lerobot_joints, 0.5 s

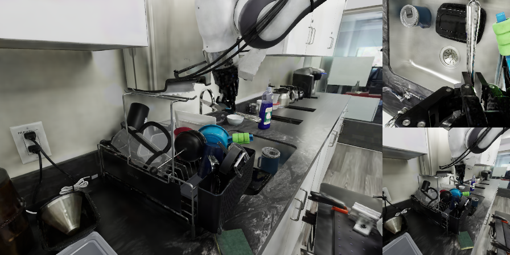R joints -98 13 112 -128 -42 108 31, 490 -14 417, -1 -46 -89, -3 89 -46, 12. Camera 246 559 570, 55 -76 -34, -81 -58 -1
{"j1.pos": -98.0, "j2.pos": 13.0, "j3.pos": 112.0, "j4.pos": -128.0, "j5.pos": -41.5, "j6.pos": 108.4, "j7.pos": 30.9, "grip.pos": 14}

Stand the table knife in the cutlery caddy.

{"j1.pos": -103.6, "j2.pos": 28.1, "j3.pos": 132.4, "j4.pos": -136.9, "j5.pos": -58.4, "j6.pos": 103.2, "j7.pos": 51.6, "grip.pos": 0}
